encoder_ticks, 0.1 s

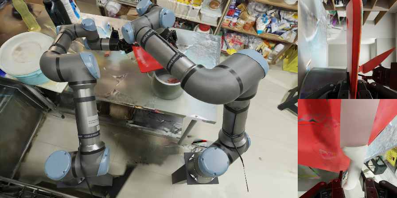R joints -55 -114 -72 -107 66 -12, 598 -206 247, -5 -55 -84, 80 -53 29, 36. L joints -84 -146 -53 -168 11 97, 698 4 182, -8 -100 3, 0 3 100, 9. Camera -116 -42 1022, 46 -2 -89, -2 -100 1
1425,747,1225,835,2794,1910,36,1091,385,1440,139,2172,3149,9

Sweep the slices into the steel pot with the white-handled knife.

1416,695,1310,762,2863,1972,0,1091,385,1440,139,2172,3149,0
